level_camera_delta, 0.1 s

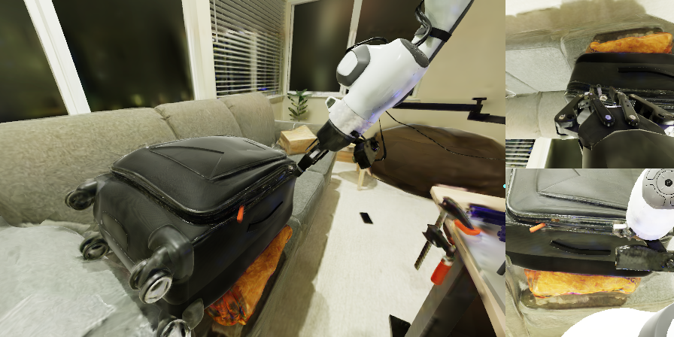R 139 243 517, -44 82 36, -62 1 -78, 42. Camera 579, -1 42 91, 100 2 0

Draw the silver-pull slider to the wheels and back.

R485503504499500499499
